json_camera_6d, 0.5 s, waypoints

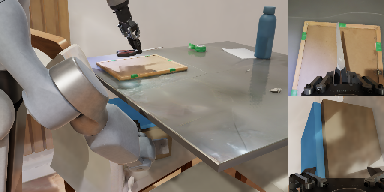R -32 161 1096, -6 3 100, 8 100 -3, 103. L -24 -172 1115, 33 79 53, 54 30 -79, 28. Camera 319, 0 -93 -36
{"right": {"position": [-0.032, 0.161, 1.096], "rotation": [0.994, -0.083, 0.065, 0.085, 0.996, -0.027], "gripper": 0.103}, "left": {"position": [-0.024, -0.172, 1.115], "rotation": [0.776, -0.540, 0.325, 0.539, 0.302, -0.786], "gripper": 0.028}}

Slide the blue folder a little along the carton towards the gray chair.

{"right": {"position": [-0.030, 0.167, 1.096], "rotation": [0.994, -0.083, 0.064, 0.085, 0.996, -0.029], "gripper": 0.102}, "left": {"position": [0.001, -0.171, 1.123], "rotation": [0.798, -0.550, 0.246, 0.463, 0.299, -0.834], "gripper": 0.000}}
